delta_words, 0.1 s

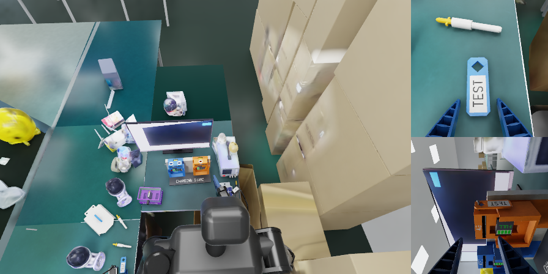R 51 1243 520, -36 -2 93, -1 100 2, 46. L -471 1435 48, -7 71 70, 100 0 10, 45. Camera 1450, 0 83 55, 100 0 0

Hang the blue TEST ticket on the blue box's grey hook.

R right 0 open 1 L down 3 tipaway 0 open 1
